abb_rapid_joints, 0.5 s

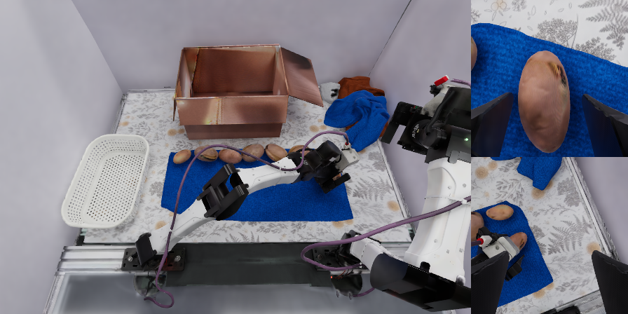R joints -23 64 83 -62 -1 0, 246 -411 308, 69 -28 -67, -39 -92 -1, 84. L joints -64 152 131 -19 7 5, 275 -303 31, 23 -73 -64, -95 -30 1, 73. Camera -126 23 852, 51 2 -86, 0 -100 -2
T_ROB_R: MoveAbsJ [-23.3,63.6,83.1,-61.9,-0.8,0.2], vmax, fine, tool0;
T_ROB_R: g_MoveTo 84.0;
T_ROB_L: MoveAbsJ [-64.4,152.1,131.2,-19.5,6.6,4.9], vmax, fine, tool0;
T_ROB_L: g_MoveTo 73.3;

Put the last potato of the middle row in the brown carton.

T_ROB_R: g_MoveTo 84.2;
T_ROB_L: MoveAbsJ [-64.5,153.0,131.8,-19.2,6.4,4.9], vmax, fine, tool0;
T_ROB_L: g_MoveTo 19.9;
